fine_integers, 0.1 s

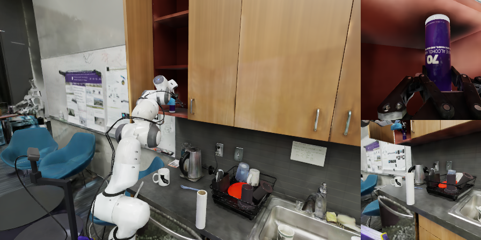R 826 58 629, 89 4 -46, -4 100 1, 47. Camera -590 -442 794, 93 29 -22, 29 -96 0
82615,5755,62902,-375,20513,403,4699

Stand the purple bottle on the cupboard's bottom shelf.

82762,5388,62419,-377,20639,142,685
